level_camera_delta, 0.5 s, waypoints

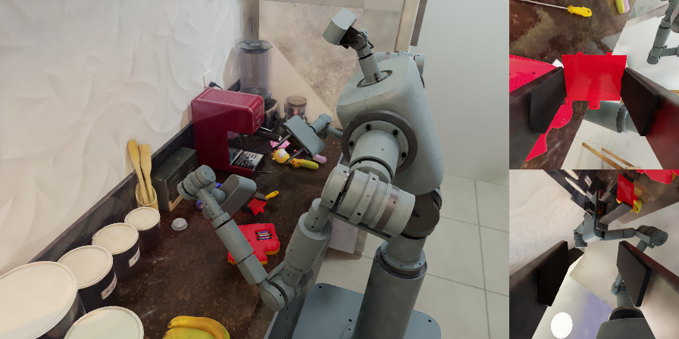R 90 698 1111, -59 0 -81, 66 58 -48, 52. L 6 804 978, 59 60 54, 64 -76 15, 56. Camera 948, 0 56 83, 100 0 0

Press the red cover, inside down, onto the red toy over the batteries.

R499504499500500500498 L499501498496499503493
